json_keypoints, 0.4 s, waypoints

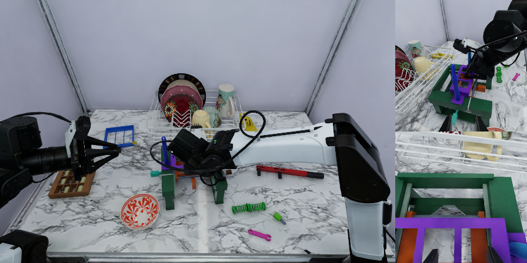R 288 0 135, 72 9 -69, 13 -99 1, 46. L 202 221 259, 43 -88 -19, -90 -42 -7, 24. Camera -186 11 652, 77 -1 -64, 0 -100 2
{"right": {"points": [201.4, -10.8, 216.7, 283.7, 32.7, 134.1, 292.5, -32.7, 134.9]}, "left": {"points": [150.5, 327.1, 281.6, 181.7, 211.8, 257.1, 221.4, 230.2, 260.1]}}

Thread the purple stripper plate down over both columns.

{"right": {"points": [179.0, -37.5, 306.6, 249.6, 6.3, 213.7, 267.8, -57.7, 221.5]}, "left": {"points": [151.0, 327.1, 282.0, 181.0, 211.4, 257.5, 221.3, 229.8, 260.2]}}
